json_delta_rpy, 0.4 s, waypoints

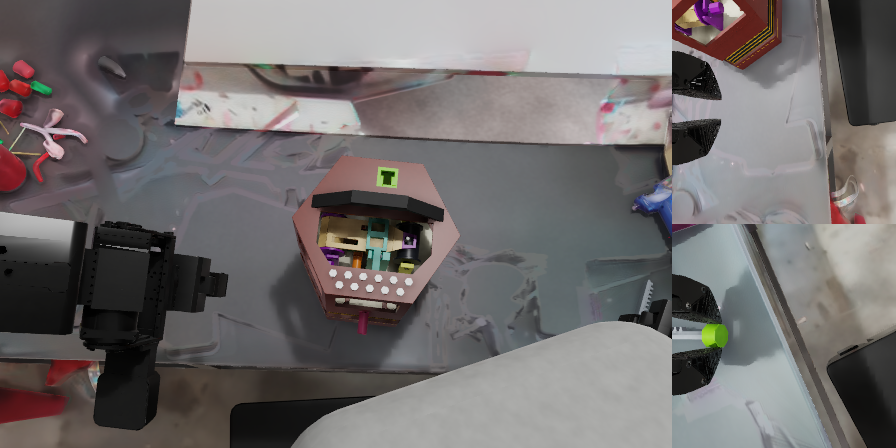R 239 -415 18, 8 -7 -99, 47 88 -3, 24. L 310 214 224, 20 -5 -98, 17 99 -1, 18. Camera 151 56 914, 31 -2 -95, -5 -100 0

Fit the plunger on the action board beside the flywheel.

{"right": {"position": {"x": 6.9, "y": 27.0, "z": 55.9}, "rotation": {"roll": 7.2, "pitch": 12.0, "yaw": -22.5}, "grip": 0.00}, "left": {"position": {"x": 0.0, "y": -0.1, "z": 0.1}}}
